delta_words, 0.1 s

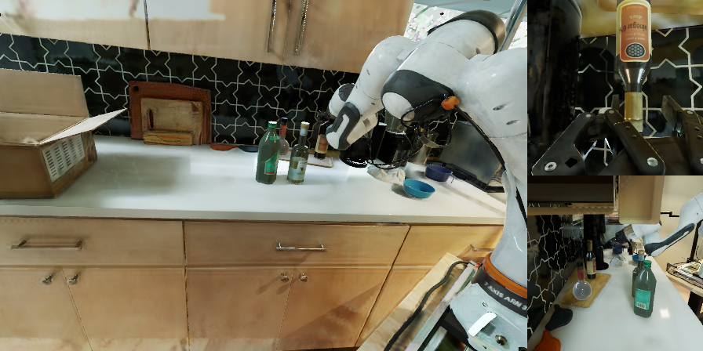R 332 234 1104, 14 48 87, -99 1 16, 54. Camera 445, 5 44 90, 99 -10 0

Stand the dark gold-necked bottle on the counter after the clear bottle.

R right 6 down 7 away 45 tipaway 0 open 1
